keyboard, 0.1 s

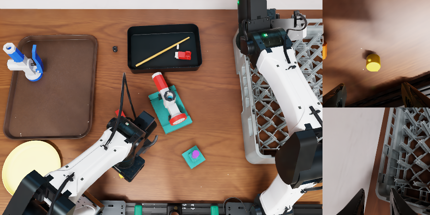R 309 637 473, 58 53 62, 19 65 -74, 24. L -118 833 99, -15 97 -20, 80 0 -61, 53. Camera 898, 0 94 34, 100 0 0

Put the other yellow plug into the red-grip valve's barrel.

-
